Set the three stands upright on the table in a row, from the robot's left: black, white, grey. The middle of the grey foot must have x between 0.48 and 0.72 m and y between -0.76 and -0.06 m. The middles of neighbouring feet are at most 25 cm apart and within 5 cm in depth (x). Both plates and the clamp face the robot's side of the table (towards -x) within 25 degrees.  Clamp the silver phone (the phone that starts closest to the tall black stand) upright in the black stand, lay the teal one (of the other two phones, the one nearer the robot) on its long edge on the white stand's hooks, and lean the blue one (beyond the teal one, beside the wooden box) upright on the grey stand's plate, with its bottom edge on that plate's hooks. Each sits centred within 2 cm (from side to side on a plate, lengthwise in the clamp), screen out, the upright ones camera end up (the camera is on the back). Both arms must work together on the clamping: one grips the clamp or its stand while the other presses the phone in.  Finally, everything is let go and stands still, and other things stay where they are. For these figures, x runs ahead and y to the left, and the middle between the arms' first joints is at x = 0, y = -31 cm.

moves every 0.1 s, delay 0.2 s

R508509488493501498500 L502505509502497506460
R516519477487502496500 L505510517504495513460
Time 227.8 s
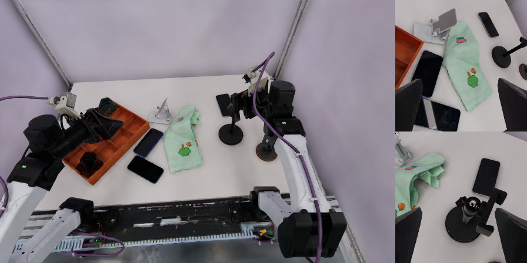C555 R533643380454534582586495550087 L428642355540525588583450476086

R531532453476503491500 L512518532507491524462
R542537435470502488500 L514520545511487533488
R553536421465503484500 L516524555514484541493
R556537414461502482500 L516525560516482545500
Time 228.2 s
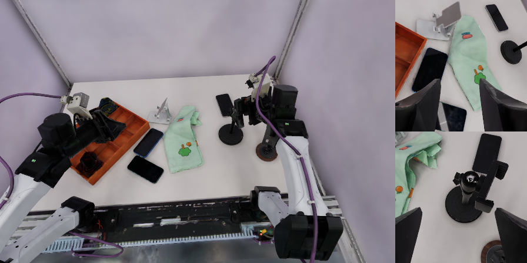C555 R539651373461548578589498546087 L433648359537532587589460477040

R557536416461504484500 L519527559516484547500
R557532420462505486500 L523527556514486546500
R552530430465506490500 L529519555514490541500
R547525437468506492500 L537514556514493536500
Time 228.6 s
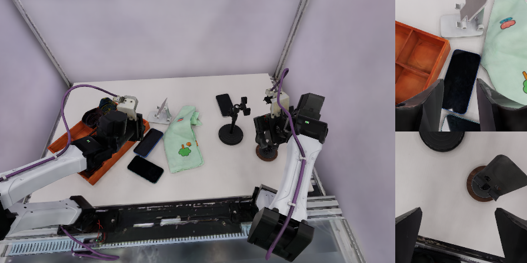C555 R560660352481577561594497533087 L443669373514545588598508481037

R533517454477504495500 L535510554512496526500
R523510467485503497500 L530508549510498518500
R511503482492500498500 L515498541508497509500
R504499489496498499500 L506491535508496504500
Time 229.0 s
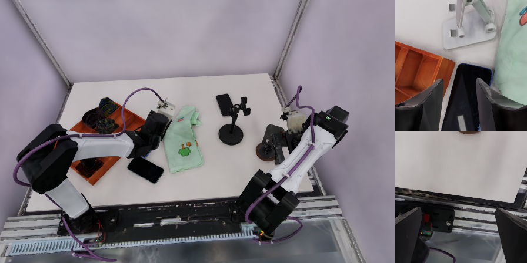C555 R576669336491593536598501522087 L454685386495544590587546482037

R499498494498497500500 L500485525507496500500
R497497495 L497483519507496499500
R497497496 L498482514506496499500
R497497496 L501482511506497498500
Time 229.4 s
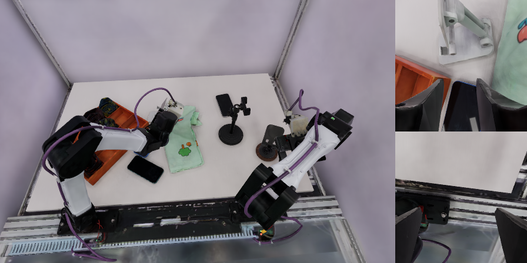C555 R578670333493594533598500522087 L457689393492542590584552483037

R498497497 L501483511505497498500
R499497499 L500485510505497499500
R500497500 L500486509505498499500
R500497501 L499492506503498499500
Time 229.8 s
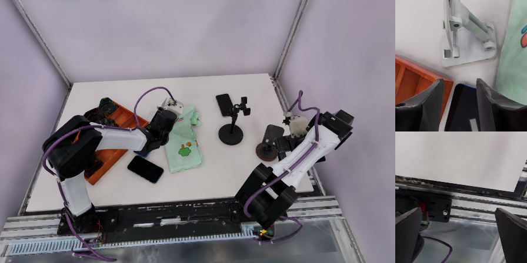C555 R577670332491595531597501523087 L457687395492540591584552485037

R500498501 L498497503
hold
hold
hold
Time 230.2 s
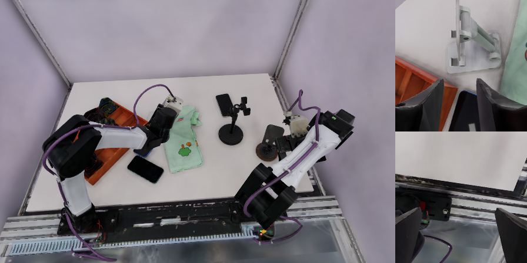C555 R577669332492595531597501523087 L456685397490537592585552488037

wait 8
L500503509
L499505518
L499507526
L499508528
L501508525501502500500
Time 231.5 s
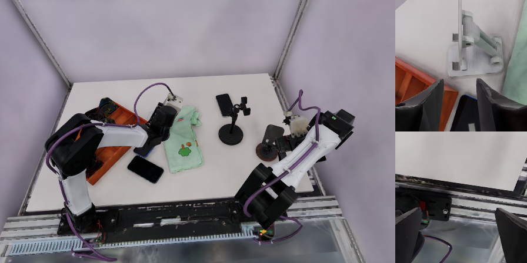C555 R577669332492595531597501523087 L456685400488537592585552490037

L502507521501502499500
L503503513
L504499508
L505496504502502499500
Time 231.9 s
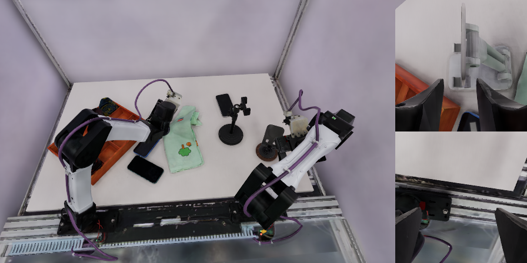C555 R577669332492595531597501523087 L454689407486538591584553491037

L506495503502502499500
L505496502
L505497502
L505498501
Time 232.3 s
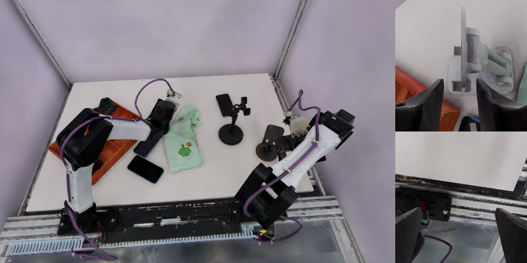C555 R577669332491595531597501523087 L454689408487538592585553491037

L504499501
L503500500
L502501500
L502501499
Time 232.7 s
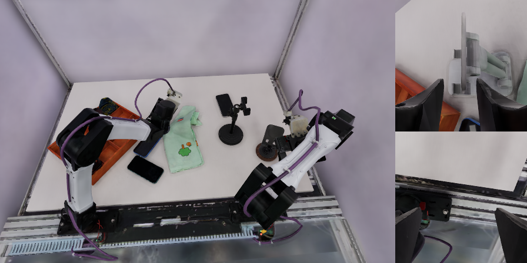C555 R577669332491595531597501523087 L454689408488537592585552491037

hold
L501500499499500500463
L500500499499500500463
L500500500500500500477
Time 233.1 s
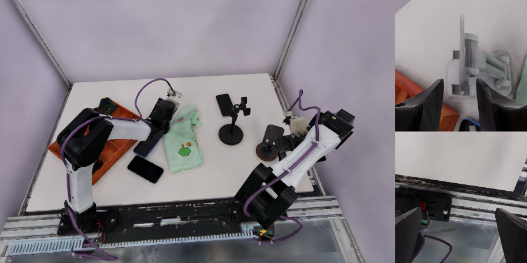C555 R577669332491595531597501523087 L455689409488537592585552490030

hold
hold
hold
hold
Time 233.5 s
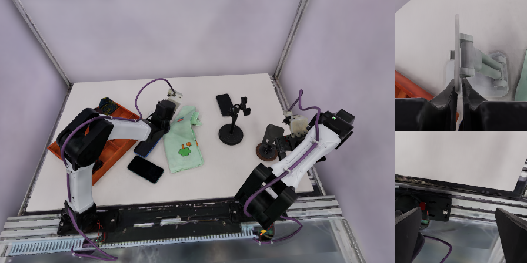C555 R577669332491595531597501523087 L455689409489537592585552489005

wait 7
L493494502498493501496
L488488504497487502496
L485490520496472505496
L483496533497460506496
L493502543500461502496
L496509540501467500496
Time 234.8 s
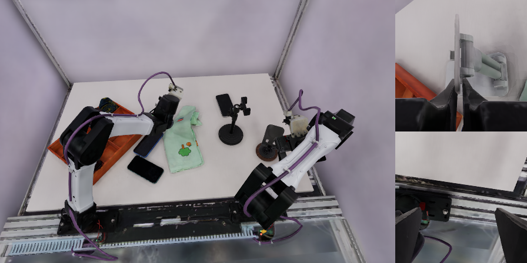C555 R577669332491595531597501523087 L456685414478538590585553499005

L488515518499478501496
L484513504499486502496
L480508492498491504496
L483503493499493503496
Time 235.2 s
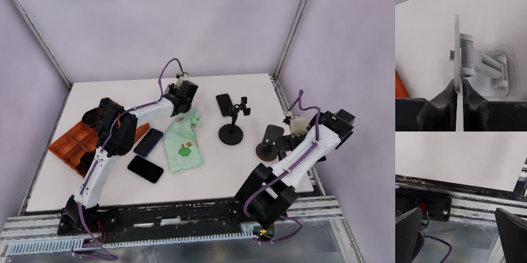C555 R577669332491595531597501523087 L461688428457537582584549522005

L485502494499494503496
L486502495499495503496
L486502495498495503496
L487502496498496503496
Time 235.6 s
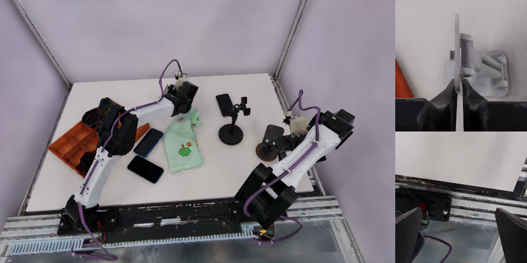C555 R577669332491595531597501523087 L459689428454537581583550525005

L488502496498496503496
L491501498499497502496
L494501499
L496501499
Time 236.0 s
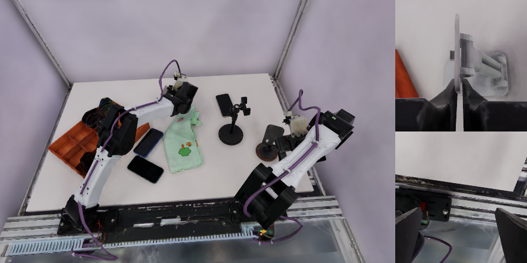C555 R577669332491595531597501523087 L457689427451537579581552527005

L498501500
hold
hold
L500501499499501501530
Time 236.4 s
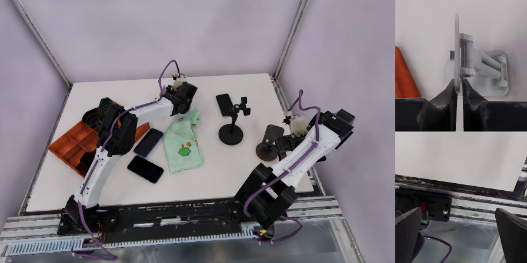C555 R577669332491595531597501523087 L456689426450537578581552528005

L501502499499501500530
L501502499499501500526
L503502499
L502503495499501500500
L501504492498499501500
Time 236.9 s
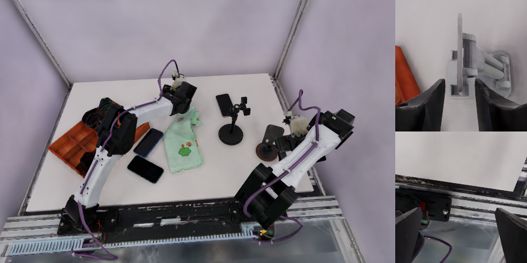C555 R577669332491595531597501523087 L455689426449537578580552528034

L510499486498501499500
L521494481498504497500
L545478483500516491500
L566463485502528485500
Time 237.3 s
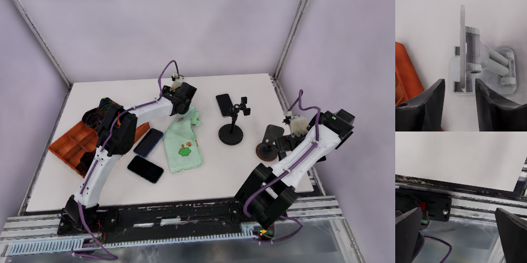C555 R577669332491595531597501523087 L454690425447538576579555528034

L556463488499541482500
L539464494497549480500
L520472501495554480500
L511477510494555479500
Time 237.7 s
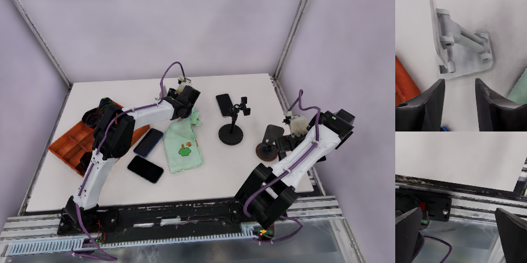C555 R577669332491595531597501523087 L463689418465546582585552507034

L510485510493557479540
L514490502491559479540
L517490494491561478540
L518487489491561477514
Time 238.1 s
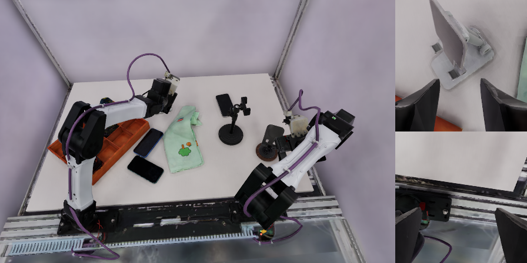C555 R577669332491595531597501523087 L455687420506559580588536468059

L514485486491559476509
L511482485490557476500
L510477498494551476500
L508484504495546477500
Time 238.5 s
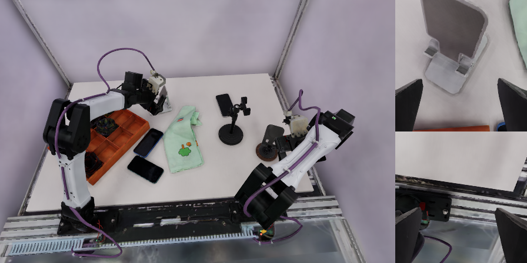C555 R577669332491595531597501523087 L448688421547564560570514430086

L511492506497537482500
L514492507499529485500
L519490498500521488500
L522489491501516489500
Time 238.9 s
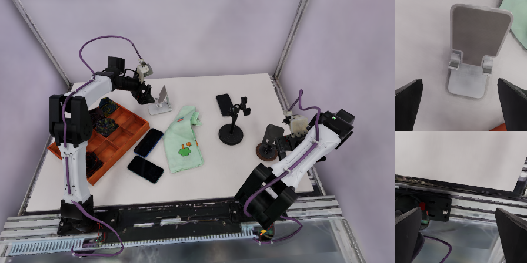C555 R577669332491595531597501523087 L442684430571558540547503412086

L521490486500513490500
L519490489501511491500
L518491491501510492500
L517490493502509492500
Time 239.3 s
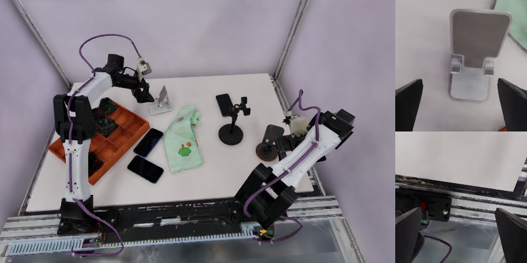C555 R577669332492595531597501523087 L443683431576556534540501408086

L516490494502508492500
L514493495501506493500
L512494496501505494500
L508496498501503496500
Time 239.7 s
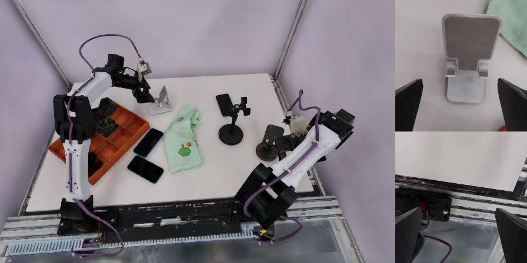C555 R577669332492595532597501523087 L445682430579553531536500407086

L505498500501502498500
L503500501
L502501501
hold
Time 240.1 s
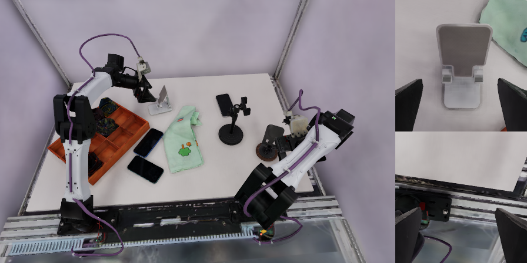C555 R577669332492595532597501523087 L446681429582549528533499406086

hold
hold
hold
hold
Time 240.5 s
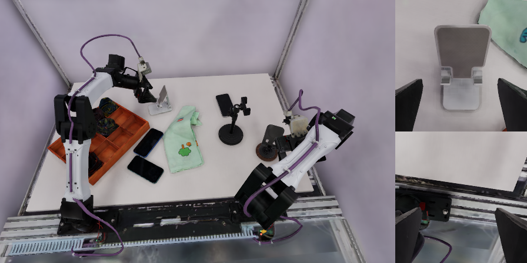C555 R577669332492595532597501523087 L447681429583549528532499405086

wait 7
L508503503
L517505505
L525508507500500501500
L529511508
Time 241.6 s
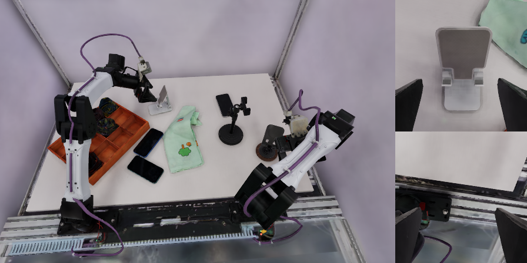C555 R577669332492595532597501523087 L448681430583549528532500405086

L524512507499500500500
L518511506
L508507505
L503502504
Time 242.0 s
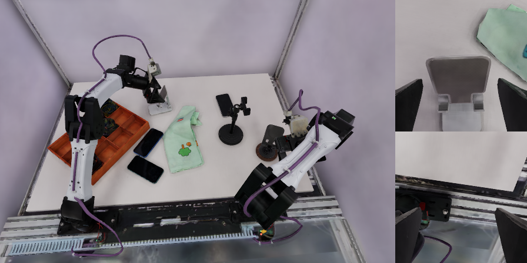C555 R577669332492595532597501523087 L457684431583549526529501404086

L500499504
L499498503
L499498502
L499498502
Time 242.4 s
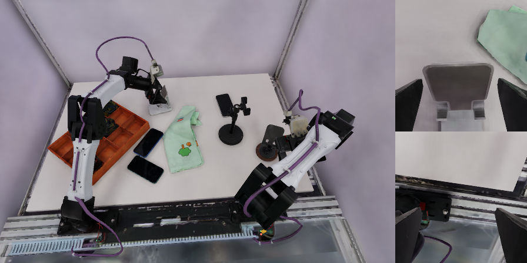C555 R577669332492595532597501523087 L458686432583549526529501404086

L499499502
hold
hold
L500499500499500500460
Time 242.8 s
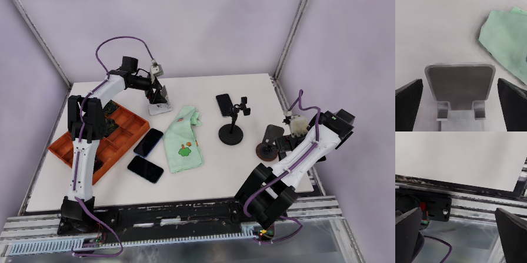C555 R577669332492595532597501523087 L458686432583549527530501405086

L500499500500500500460
L500500500500500500460
L500502498499501500460
L500501498499501499460
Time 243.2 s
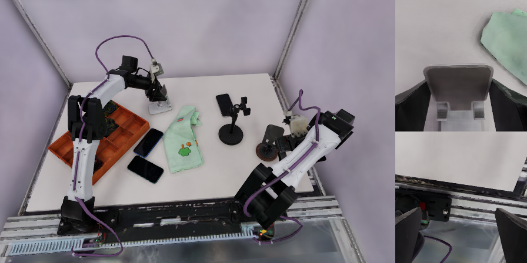C555 R577669332492595532597501523087 L458685433582549528531501405065

L500501498499501499460
L500501498
L500501497
L501501497
L501501497
L501501497
L501501497
L501501497
L501501497
L501501497
L501501498
L501501498
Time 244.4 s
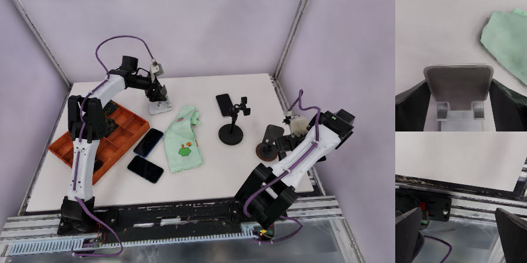C555 R577669332492595532597501523087 L458685432583549527531501405065

hold
hold
L500485506502496500490
L501470512504493499490
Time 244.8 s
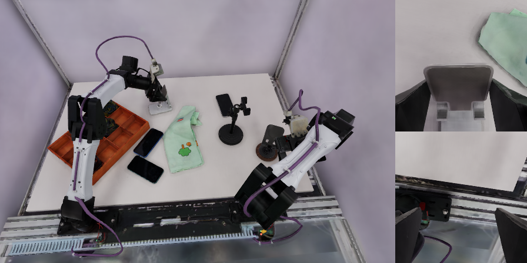C555 R577669332492595532597501523087 L458685432583549527530500405065

L500462525506476498490
L498456539509460497490
L494456545510445497490
L491456549510436496490
L487461546509434497490
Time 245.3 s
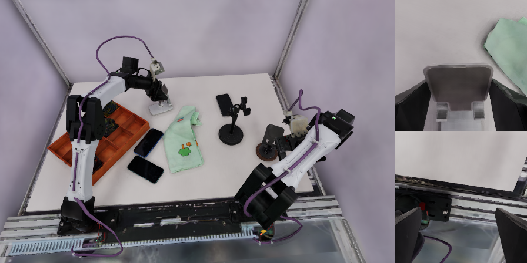C555 R577669332492595532597501523087 L459685434578550538545497411065

L482466541507434497490
L479470534506435498490
L477473528506436499490
L485469529508443498490
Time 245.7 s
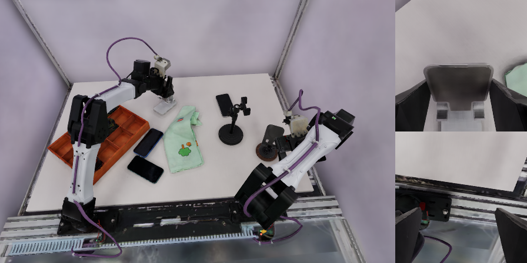C555 R577669332492595532597501523087 L462685441550553569582498443065

L492465533512449497490
L497468534514461495490
L497472529514471495490
L490487517509479498490
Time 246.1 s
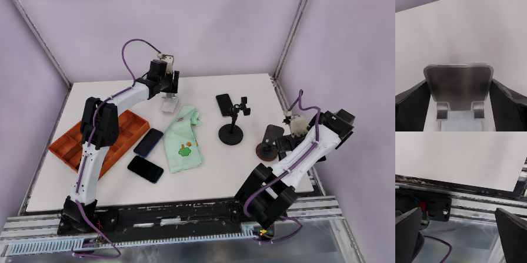C555 R577669332492595532597501523087 L465684446516553583598499481065

L485497508505484501490
L484500505503487502490
L484503504502489503490
L483503505502489504490
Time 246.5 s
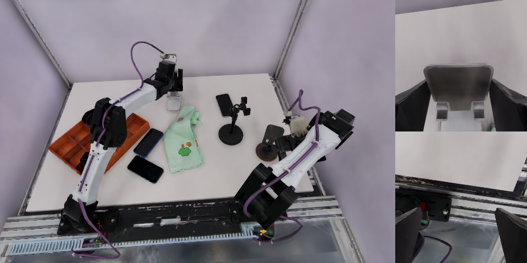C555 R577669332492595532597501523087 L467685449508551586600497493065

L484503504502490504490
L484503504502490504490
L484503504502490504490
L484503504502490504490
L484503504502490504490
L485503504502490504490
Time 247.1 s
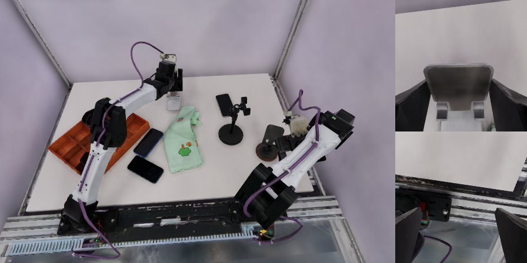C555 R577669332492595532597501523087 L467685449507550586600497494065

L487503504502492503490
L488502503501494503490
L491502502500496502490
L493502501500497502490
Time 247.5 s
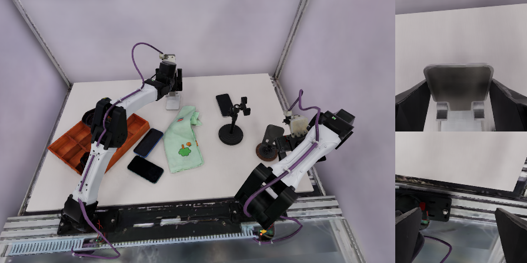C555 R577669332492595532597501523087 L466685449501549587600499499065

L494502501
L495502501
L497502500
L498501500
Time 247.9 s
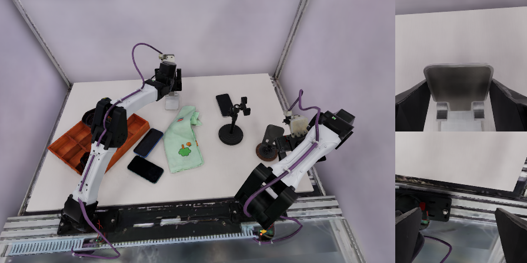C555 R577669332492595532597501523087 L464685450498548587600500502065

L498502500
hold
L499502500
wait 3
L505488504504501497522
L510474508508501494522
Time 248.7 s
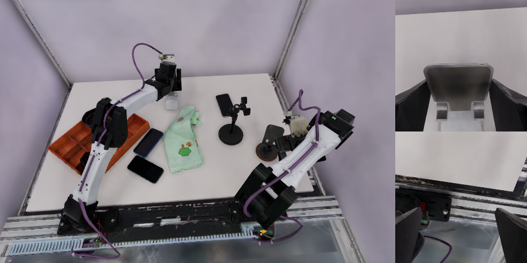C555 R577669332492595532597501523087 L464685450498548588600501502065

L513463511512501493520
L516447514516502491500
L517440515518501489500
L517438515518500489500
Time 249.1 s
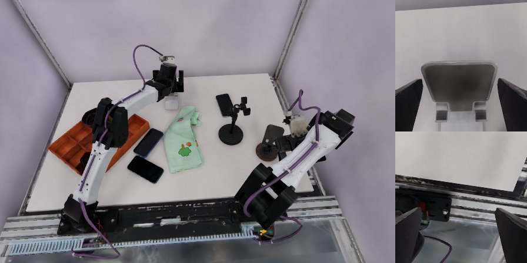C555 R577669332492595532597501523087 L464688450497549587600501502086

L515439503516499489500
L513438491514499490500
L513429474515499490500
L513412462517498489500
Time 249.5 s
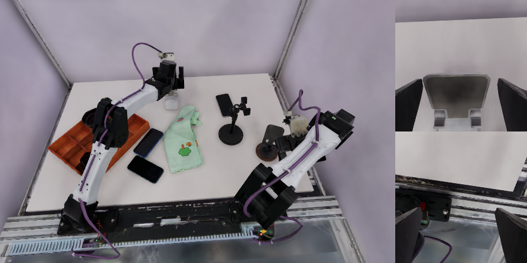C555 R577669332492595532597501523087 L464684452497545589600499504086

L530398449521500487500
L545395441525501485500
L555413430523502485500
L558434423520502486500
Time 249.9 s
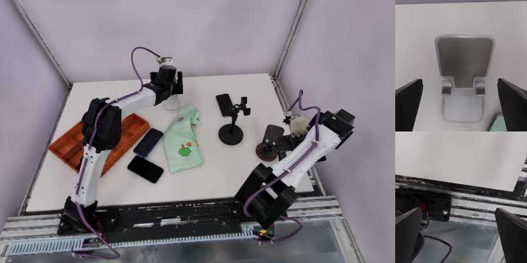C555 R577669332492595532597501523087 L464680439495545589600500506086

L556446422518501487464
L552449422518500487464
L553445426519500486475
L554442428521500485500
